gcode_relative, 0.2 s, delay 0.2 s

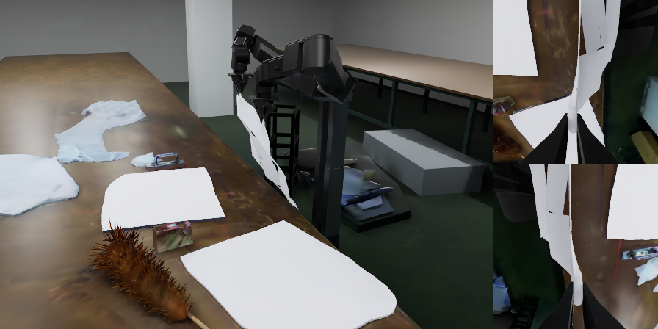R 361 -227 392, 4 0 -100, 99 -9 4, 9. L 398 159 360, 2 -1 -100, -99 10 -2, 8. Base. Camera 1009 1706 787, -31 -89 -34, -94 33 0

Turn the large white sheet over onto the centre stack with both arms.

T1 G91 G1 X0.0 Y0.0 Z0.0 A0.0 B0.0 C0.0 S4.5
T2 G91 G1 X0.0 Y0.0 Z0.0 A0.0 B0.0 C0.0 S3.9
M100 (base) 5.0 -8.1 -0.1
